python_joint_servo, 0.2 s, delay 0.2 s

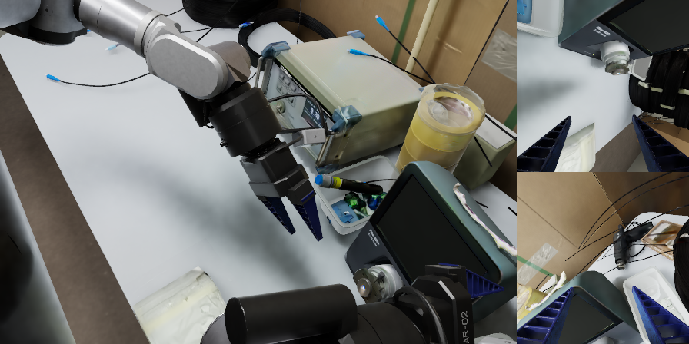R joints 3 -22 15 -144 25 71 -13, 420 -288 273, 89 -31 -33, -45 -70 -55, 79. L joints -60 52 -67 -98 -85 -36 -138, 376 -28 158, 13 -71 -69, 2 -69 72, 80. Camera 126 -262 718, 36 52 -78, 82 -57 0
right.servo_j([0.055, -0.376, 0.254, -2.511, 0.441, 1.234, -0.222])
right.gripper.move(0.079)
left.servo_j([-1.051, 0.914, -1.170, -1.711, -1.492, -0.630, -2.407])
left.gripper.move(0.080)

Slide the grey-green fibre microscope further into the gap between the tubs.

finish()
